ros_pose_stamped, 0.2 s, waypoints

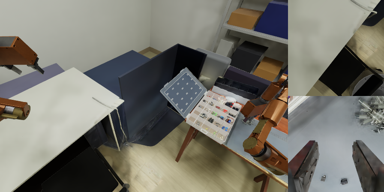R 622 -594 70, -7 1 -100, 29 -96 -3, 27. L 606 457 408, 34 -2 -94, -1 -100 2, 84. Base. Camera 163 -3 728, 70 1 -72, 1 -100 0
right_pose: {position: {x: 0.6218, y: -0.5938, z: 0.0704}, orientation: {x: -0.988, y: -0.148, z: 0.032, w: 0.012}}
right_gripper: {position: 0.0269}
left_pose: {position: {x: 0.6058, y: 0.4569, z: 0.4084}, orientation: {x: 0.985, y: -0.004, z: 0.172, w: 0.010}}
left_gripper: {position: 0.0839}
base: {forward: 0.0000, left: 0.0000, turn_left: 0.000}

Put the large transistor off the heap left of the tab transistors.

right_pose: {position: {x: 0.5672, y: -0.6808, z: 0.0603}, orientation: {x: -0.999, y: 0.000, z: 0.051, w: 0.018}}
left_pose: {position: {x: 0.6060, y: 0.4567, z: 0.4084}, orientation: {x: 0.985, y: -0.004, z: 0.172, w: 0.010}}
